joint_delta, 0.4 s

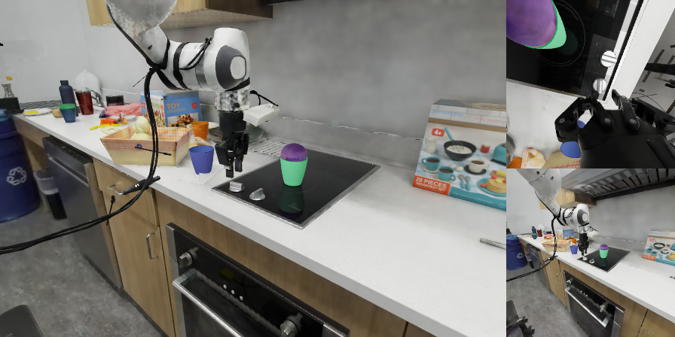R joints -5 34 21 -91 -14 122 -85, 677 136 56, 0 0 -100, -97 -24 0, 44. Camera 163 -372 351, 70 60 -37, 65 -76 0

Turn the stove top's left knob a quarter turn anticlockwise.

R478402518441538464492544
